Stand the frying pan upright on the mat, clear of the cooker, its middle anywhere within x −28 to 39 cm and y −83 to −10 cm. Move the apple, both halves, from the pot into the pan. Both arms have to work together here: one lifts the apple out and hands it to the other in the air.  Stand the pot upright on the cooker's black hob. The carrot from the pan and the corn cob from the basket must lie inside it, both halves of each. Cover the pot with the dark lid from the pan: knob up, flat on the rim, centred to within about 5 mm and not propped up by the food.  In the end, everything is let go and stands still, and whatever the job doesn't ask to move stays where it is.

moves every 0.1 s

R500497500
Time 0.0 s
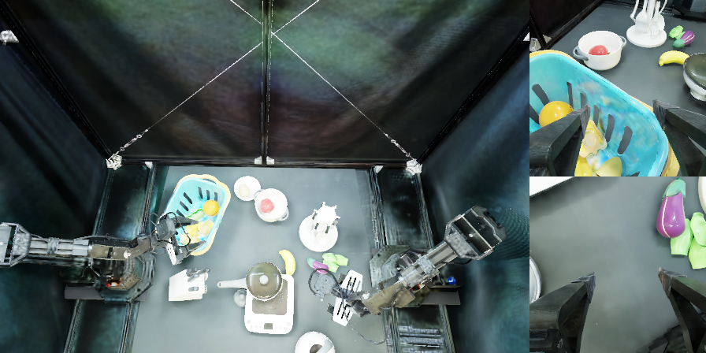C564 R558791287474594523541489591064 L454772332587535535538498408063

R500495500
R493485501499499500500
R485475501
R465467504496498501487
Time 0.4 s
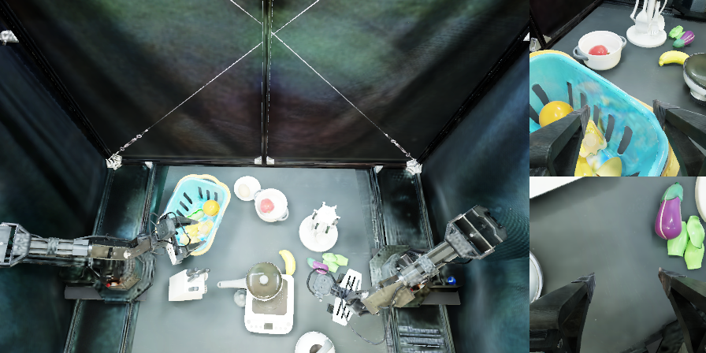C564 R556787287475594522538489592061 L454773332587535535538498408063

R452465508495497501487
R436471512494497501492
R427477512494497501500
R422485512494497501500
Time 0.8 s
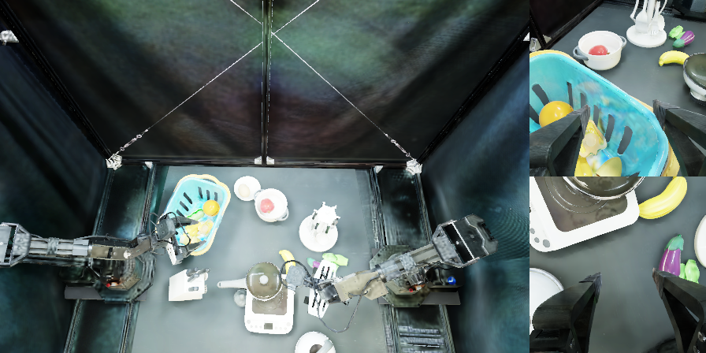C564 R536779290476596515532493595051 L454773332587535535538498408063

R420490513494496501500
R428495511494497502500
R436499512494498502500
R453499509496498502500
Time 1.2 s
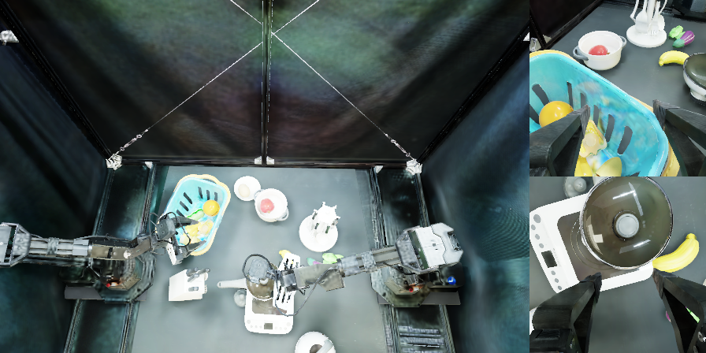C564 R513781293477597508527498596051 L454773332587535535538498408063

R466498507497499502500
R481494504498500503500
R489491503499501503500
R493490502499501503500
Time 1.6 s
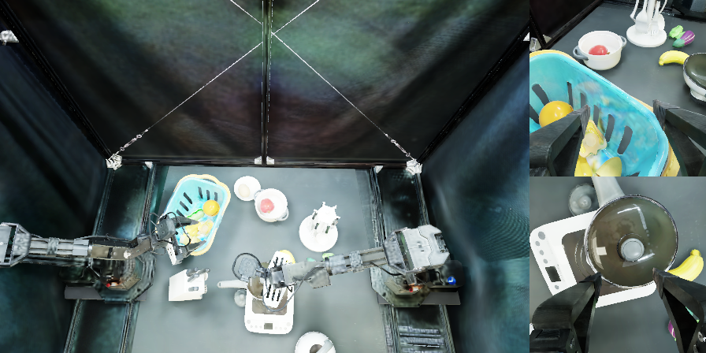C564 R508783294478597507526499597051 L454773332587535535538498408063

R493489503500500503500
R494489503500500503500
R495489503500501503500
R495491503500501503500
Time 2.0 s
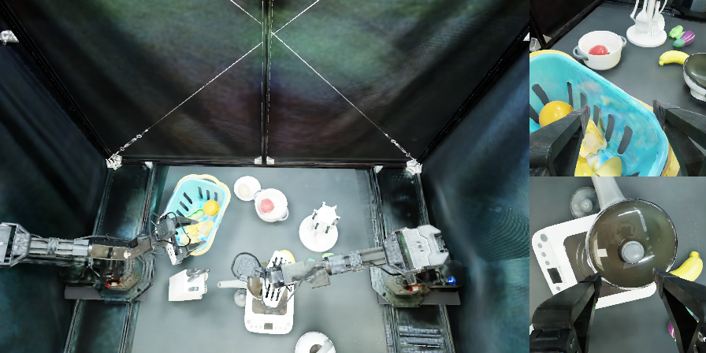C564 R507782294477597507526500597051 L454773332587535535538498408063

R497493502
R498494501
R499495501
R500496500
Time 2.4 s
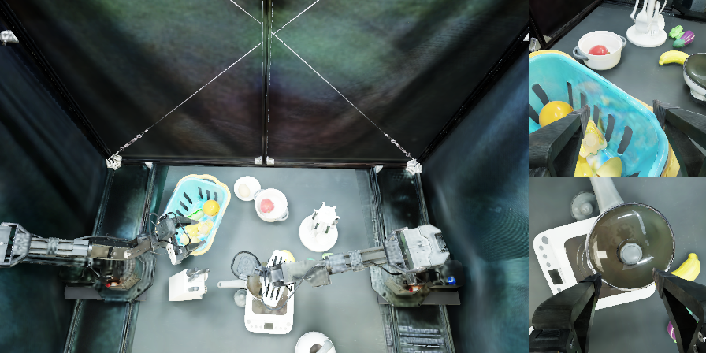C564 R507781294476597507526500596051 L454773332587535535538498408063

R500498500
hold
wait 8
R499505502
R497510504
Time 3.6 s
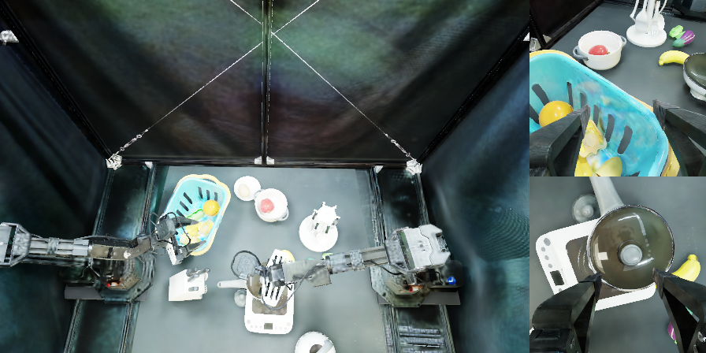C564 R506780294474596507527500596051 L454773332587535535538498408063

R496518506499501500500
R496528509
R499531507499501497500
R500530504500500496500
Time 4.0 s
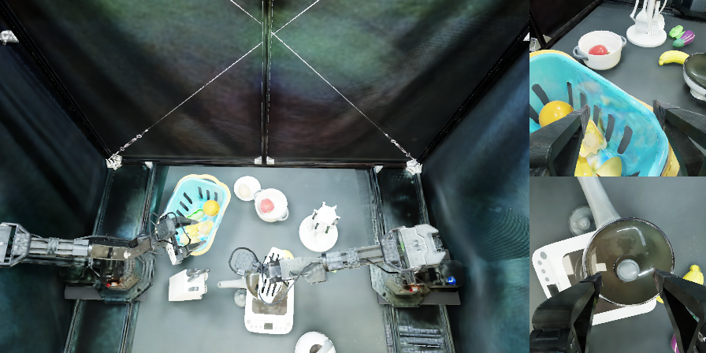C564 R503784297472596506529502596051 L454773332587535535538498408063

R502524501500499496500
R503521501500499496500
R505517500500499496500
R506514501500499497500
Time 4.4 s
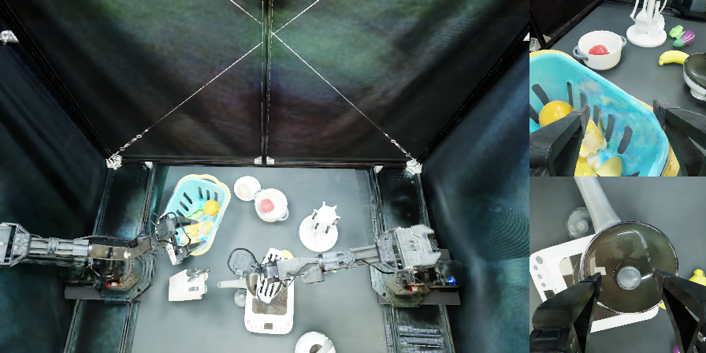C564 R502787297472596506529503596051 L454773332587535535538498408063

R506513501501499497500
R505512500501499497500
R505511500500499497500
R506511499500499496500
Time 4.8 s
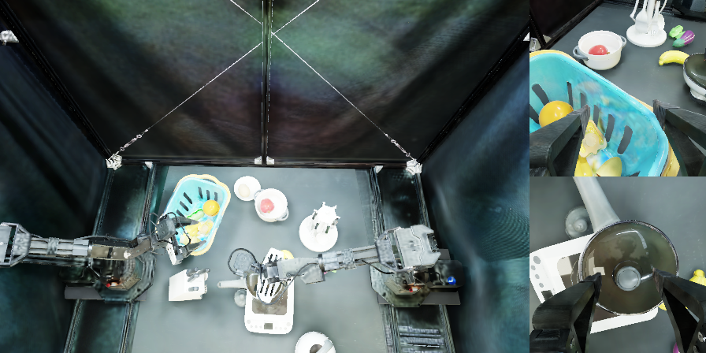C564 R503788297473596506528502596051 L454773332587535535538498408063

R504509500500499497500
R503505500
R503504500500500499467
R501501500500500499467
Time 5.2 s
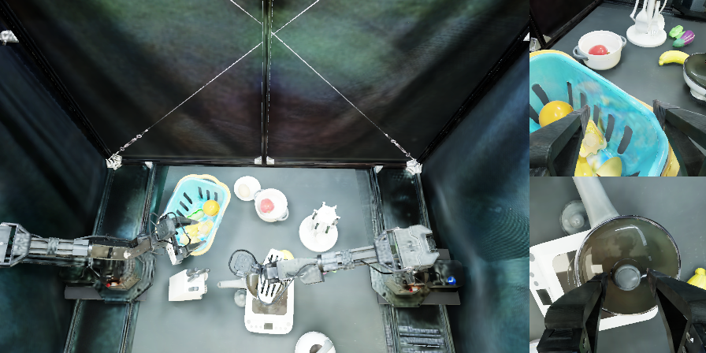C564 R504790297474597506528501596033 L454773332587535535538498408063

R500501500500500500479
R500500500500500500492
R500501500500500500492
R499500500500500500492
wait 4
R501498500500500500474 L503496501497500500481
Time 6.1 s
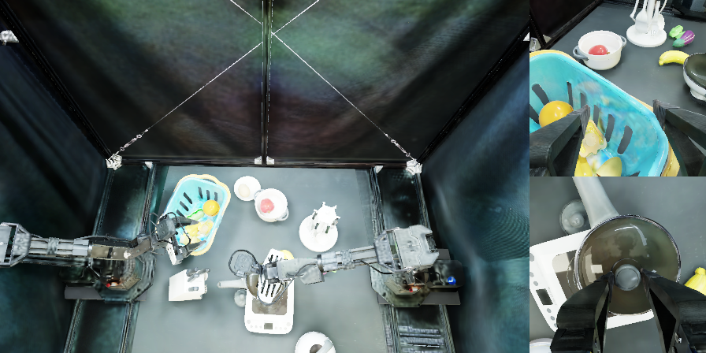C564 R504790297475597506528501596027 L454773332587535535538498407059

R501496499 L506493501495500499481
R506488498500498500490 L517484503489502502489
R511479496500496500490 L527476504485504504500
R524471492500492501490 L538484496484508513500
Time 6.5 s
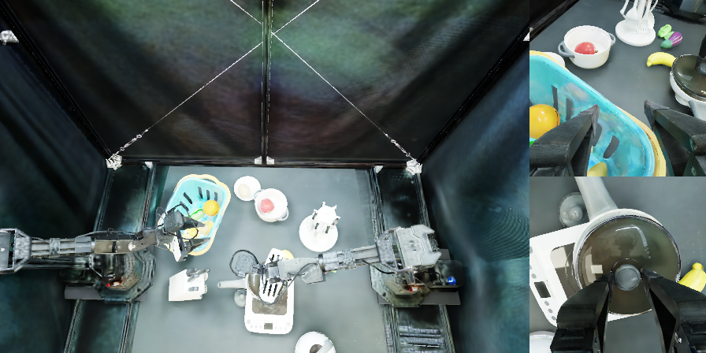C564 R507788297477597505525501597027 L461770331586544525534485407045

R534467488500488502490 L546494484484513519500
R548475484500484502490 L546506472489516524500
R557482480499482502490 L543512468493517524500
R564496479499481502490 L537516462497517524500
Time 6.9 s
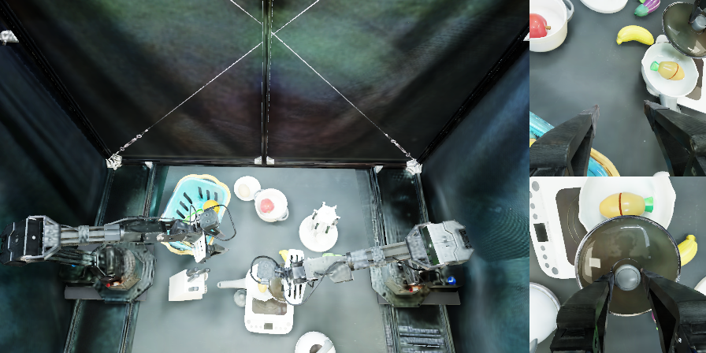C564 R523781293475597501506500600027 L476774321571570501524478405045

R566506479499480502490 L534518459498516523500
R566516479499480501490 L526520455501515525500
R565521479499480501490 L521520453503514526500
R563527480499481500490 L514514458508511524500
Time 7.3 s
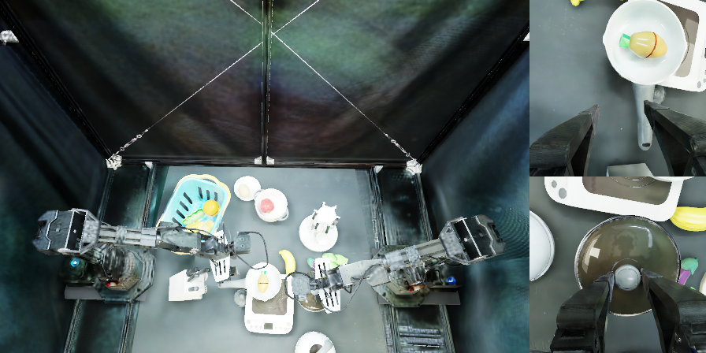C564 R546786287475597495482501598027 L483784305543590491514484402045

R561530481500481500490 L508510464511509522500
R552531485500483500490 L504501476511506516500
R545530487500485500490 L503496486509503510500
R531524491500491500490 L504491496505501503500
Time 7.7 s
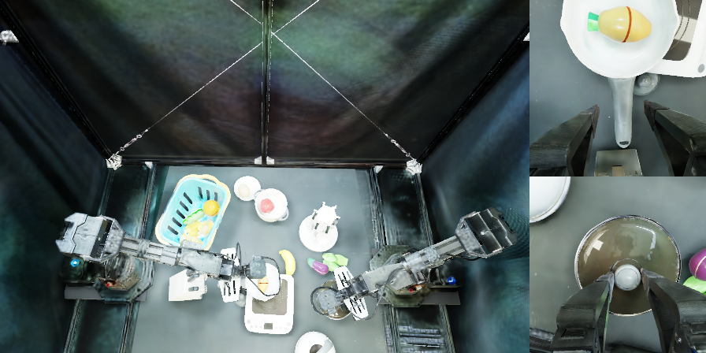C564 R563796282476596490464501593027 L484788296523597500509498400045

R522518493500494499490 L504491500
R512511496500496499490 L504490501
R506506498 L504490500
R503504499 L505490500500499497500
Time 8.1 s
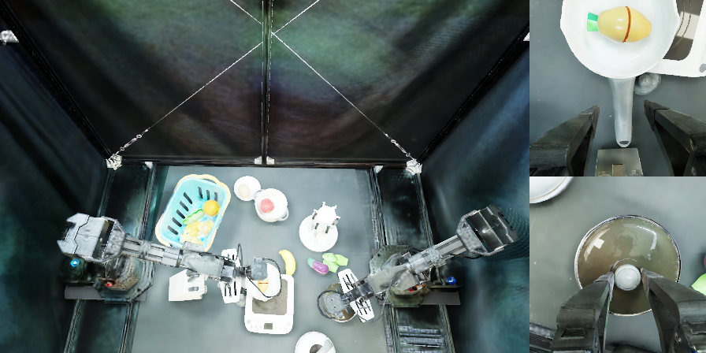C564 R566799282476596489460501592027 L484788297522598501509499400045

R503504499 L503491500
R503503498 L502493500
R503503499 L502494500
R501502499 L501496500
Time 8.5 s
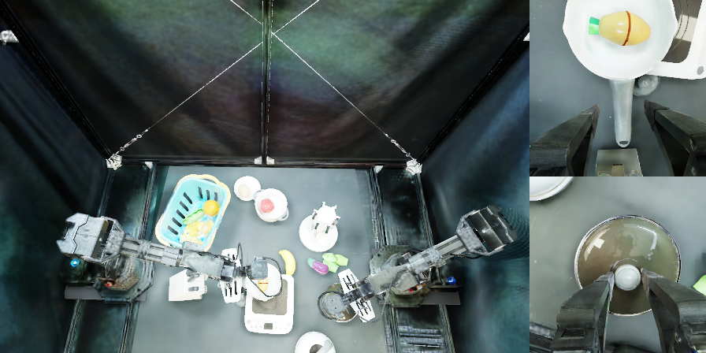C564 R567799281476596489460501591027 L484786297523597501509499400045

L501496500
hold
hold
hold
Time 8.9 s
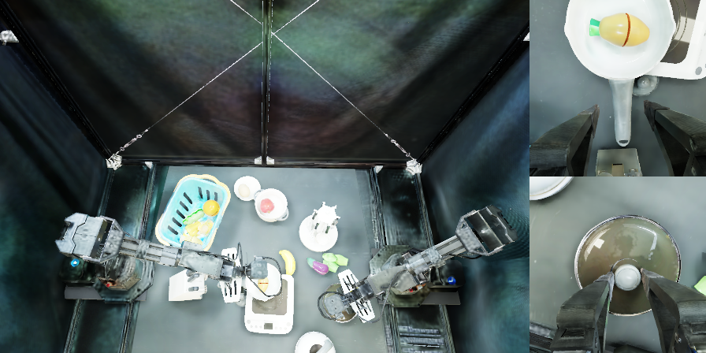C564 R567800281477597489459501591027 L485786297524597501509499400045

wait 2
R501505501 L500506499
R501511501500501500490 L499511497
R502516501 L499522497
R501519501499501501490 L496532497501499502500
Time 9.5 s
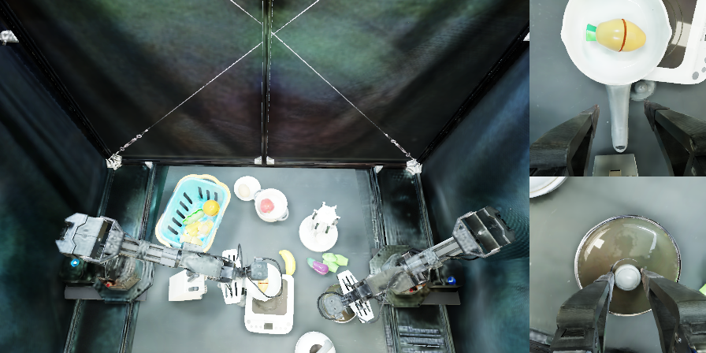C564 R567803281476597489460501592027 L486788296527596501510498400045

R501515501 L494535499501499503500
R500511501 L494532500501500503500
R500506501 L495525501
R501503501 L495521502501500503500
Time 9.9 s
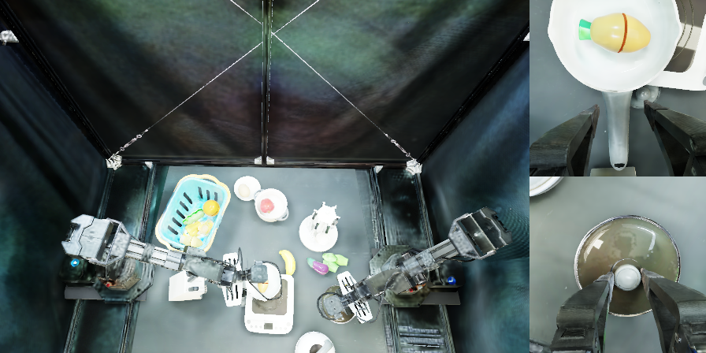C564 R567806281475596488460501592027 L486794295527596501510498401045

R501502502 L493517502501500504500
R501502502 L494513501500500503500
R502502502 L493512501500500503500
R501502502 L494511502500500503500
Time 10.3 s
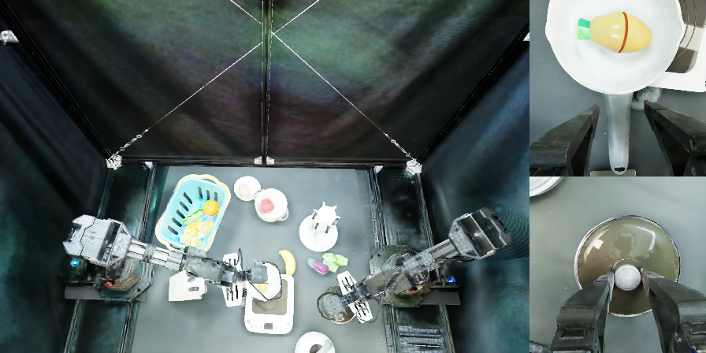C564 R567806281475596488460501592027 L486795295527596501510498401045

R502502502 L494511502500500503500
R502502502 L494511502501499503500
R501502502 L495509502
R501502502 L496506502
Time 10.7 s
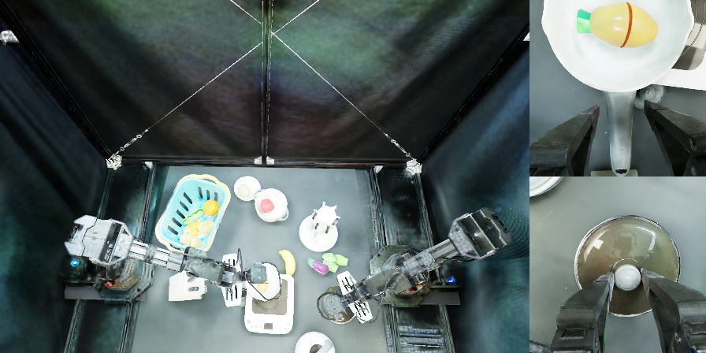C564 R567806281475596488460501592027 L485797295525597502510499401045

R501502502501500499519 L498503500500500501476
R501502501501500499519 L500501500500500501476
R502502502501500499516 L500501500500500500487
L500500500500500500492
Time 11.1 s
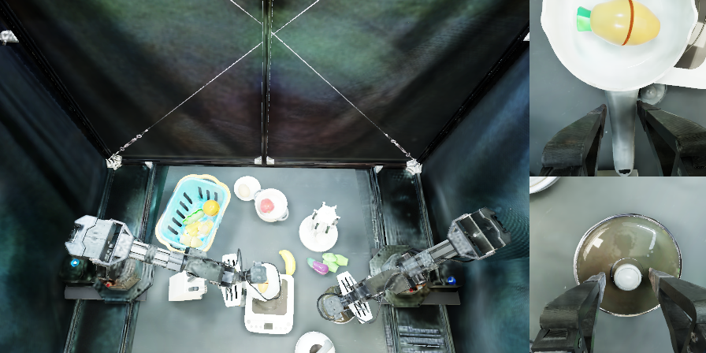C564 R567807281476596488460501591044 L484798295524597502511499401030

L500501500500500500492
L500501500500500501492
hold
hold
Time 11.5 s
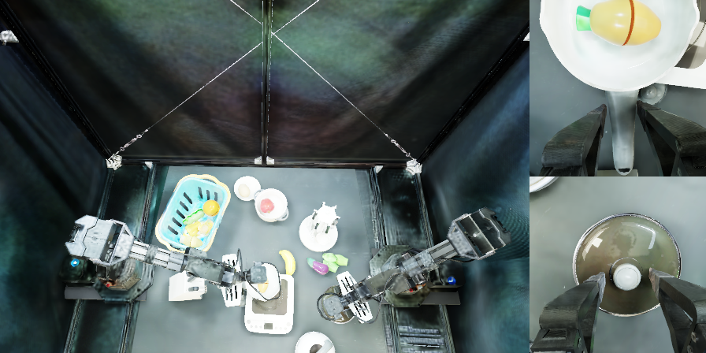C564 R567807281476596488459501591044 L484798295524597502511499401030

hold
hold
hold
L500497500500500500471
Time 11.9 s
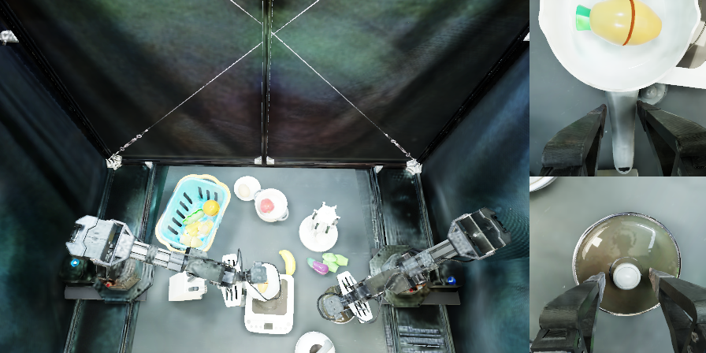C564 R567807281476596488460501591044 L484798295523597502511499401030

L501495500
R499497500 L501487498
R498493500 L502479495
R490484501500502500500 L503467483
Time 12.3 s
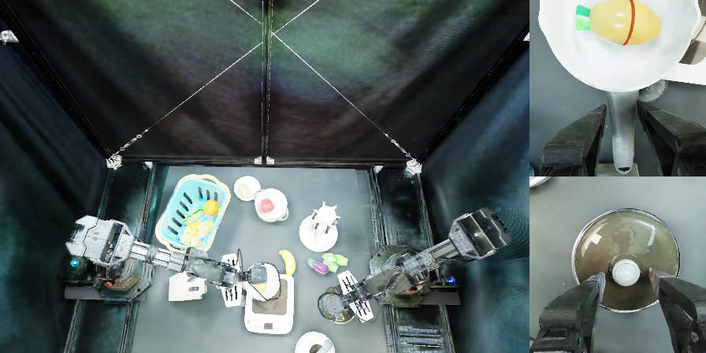C564 R568806282477597489460501592044 L483796295520598503511500401030

R478474500499503501500 L504455473499500496490
R459466503499505502500 L500450457499500496490
R444462506499506502500 L496450449500499496490
R433466512499507502519 L487455443500499496490
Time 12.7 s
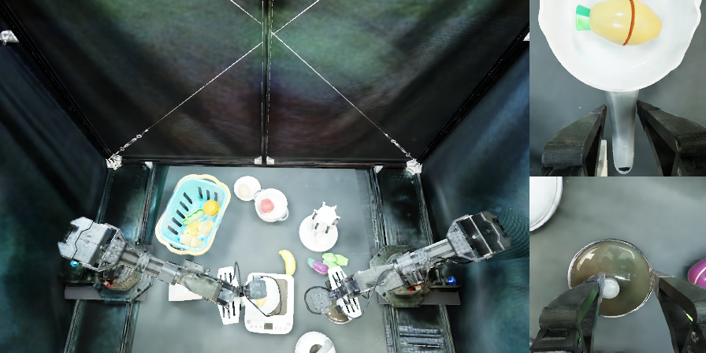C564 R556797284477597491467501594048 L482784281520598503513500401030

R427470517499508502519 L479460442500499496490
R426476525500508502511 L467470448499500496490
R426479531500508502500 L458478455499500497490
R430482539500508502500 L450494466499499497490
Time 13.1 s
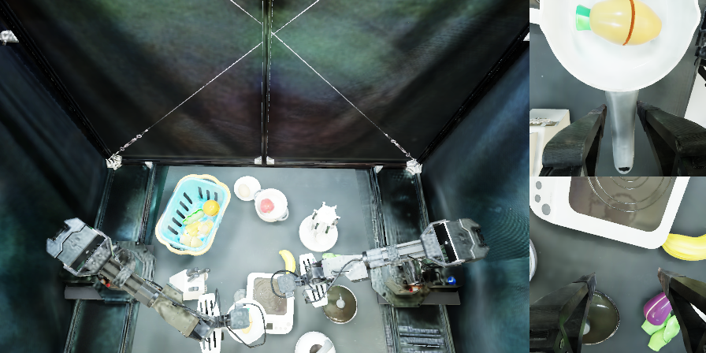C564 R532791294477597494477501597062 L470777262522598503515500401030

R434483546500508502500 L445509476
R442485553500508503500 L448526487500499498490
R449486559500508503500 L454537494
R458488566500508503500 L466542500
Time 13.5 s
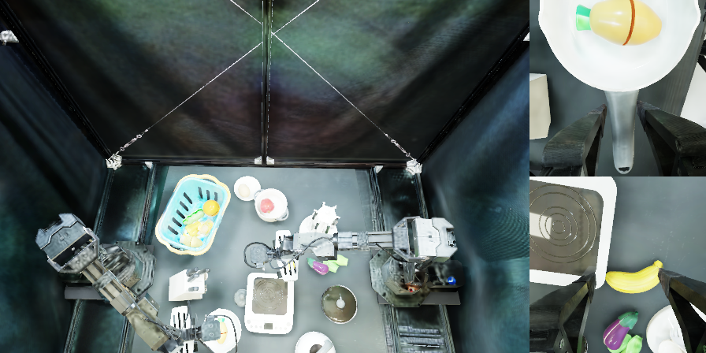C564 R515789313478597496488501599062 L452787257522597504517500402030

R465489569500508503500 L476541502
R475490573500508503500 L487531503
R482491575501508503500 L492524503
R490493576501508503500 L496514503
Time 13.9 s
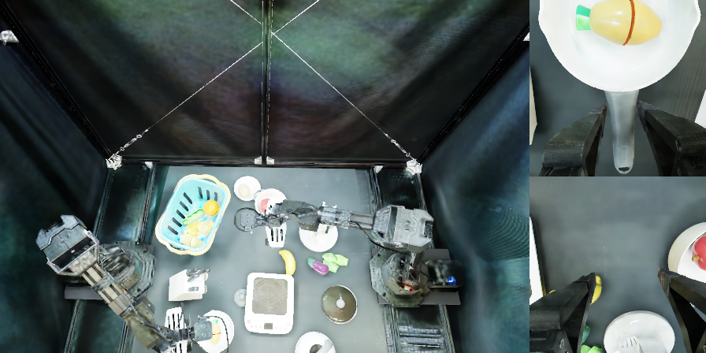C564 R509790338478598498499501600062 L448797257524597503517499402030

R495494576501508504500 L497507503
R500495569501507504500 L498503503
R502495562501506504500 L499502502
R501494543501503504500 L499502502
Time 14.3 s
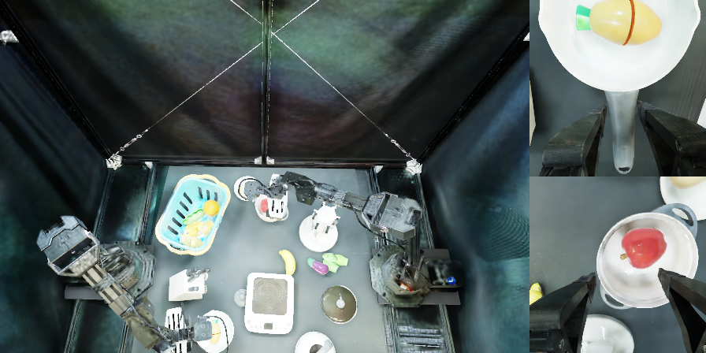C564 R511793361478598500508502600062 L447797257524597503517499401030

R498493529502501504500 L498502502
R494490514502500503500 L498502502
R492488506502499504500
R491486503502499504500
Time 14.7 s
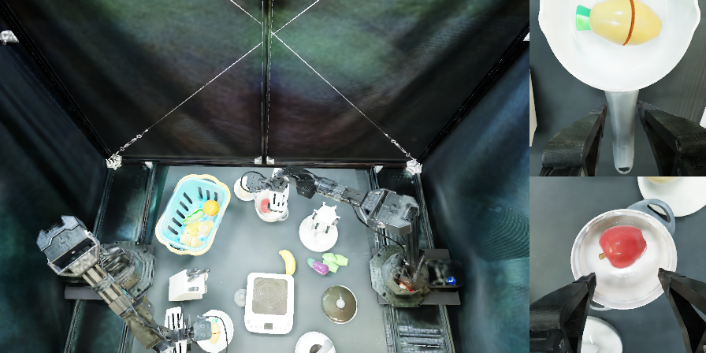C564 R512794366478598500510502600062 L447798257524597504517499401030

R492487503502499504500
R492486503502499504500
R492486503502499504500
R493488503502499503500
R496490501
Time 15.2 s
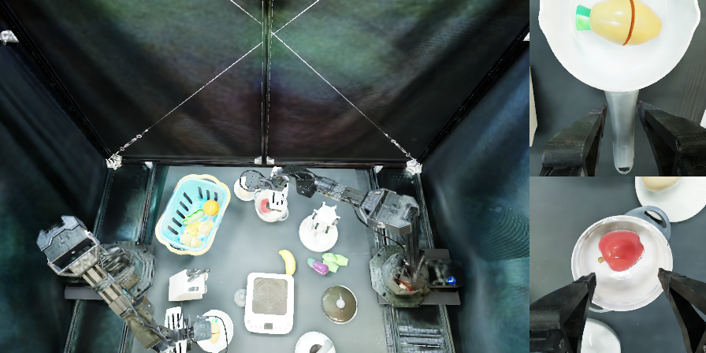C564 R511792366477597501509501600062 L447798258524597504517500401030

R498493500
R498494500
R499495500
R499497499
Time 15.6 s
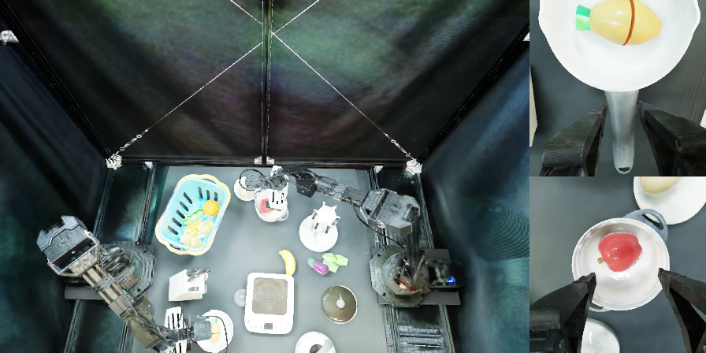C564 R510791367476597502509501600062 L447798258524597504517500401030

hold
hold
hold
R499506498500501500500 L501506500500499500490
R497513496500503500500 L500513500
